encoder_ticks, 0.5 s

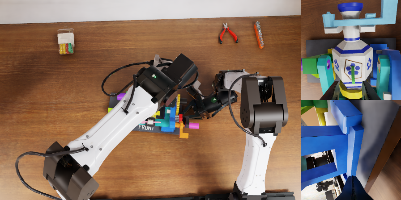R joints 0 135 78 -70 -63 -34, 305 -101 31, -26 89 -36, 0 -38 -93, 0. L joints -45 106 102 -71 -19 -33, 327 4 204, 39 6 -92, -15 -98 -12, 26. Camera 33 35 906, 36 -2 -93, -4 -100 1
2048,3580,2940,1250,1335,1661,0,1531,3254,3212,1241,1835,1678,26

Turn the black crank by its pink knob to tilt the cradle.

2031,3583,2945,1220,1346,1631,0,1547,3234,3242,1193,1838,1694,40
